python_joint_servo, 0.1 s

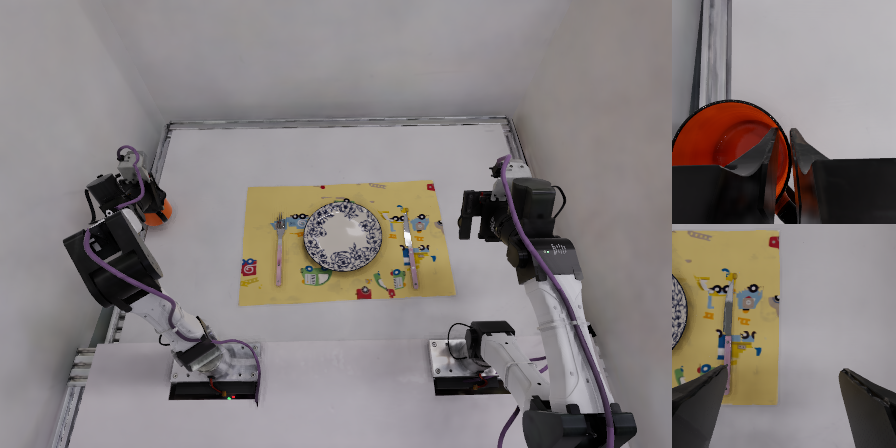R joints 0 47 53 -44 0 0, 246 -301 241, 78 1 -62, 1 -100 0, 90. L joints 34 103 56 13 32 16, 423 490 101, 87 -4 -49, -2 -100 6, 10. Camera -159 16 960, 49 0 -87, -2 -100 -1
right.servo_j([0.008, 0.816, 0.923, -0.775, -0.005, 0.003])
right.gripper.move(0.090)
left.servo_j([0.597, 1.797, 0.971, 0.228, 0.550, 0.282])
left.gripper.move(0.010)

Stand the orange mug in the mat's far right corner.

left.servo_j([0.598, 1.745, 0.983, 0.233, 0.550, 0.285])
left.gripper.move(0.000)
